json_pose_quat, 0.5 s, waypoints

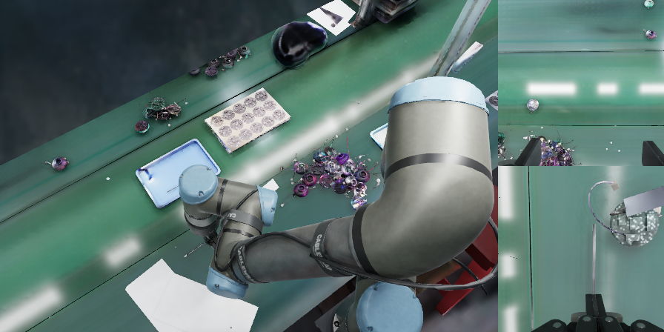R 393 -143 30, 0 0 -100, -100 -3 0, 2. L 380 376 443, 50 0 -87, -2 -100 -1, 88. Camera 35 -21 1023, 41 -29 -86, -57 -82 0
{"right": {"position": [0.393, -0.143, 0.030], "rotation": [0.002, 0.718, -0.696, 0.001], "gripper": 0.002}, "left": {"position": [0.380, 0.376, 0.443], "rotation": [0.000, -0.966, 0.009, -0.258], "gripper": 0.088}}

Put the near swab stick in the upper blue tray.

{"right": {"position": [0.403, -0.143, 0.049], "gripper": 0.000}}
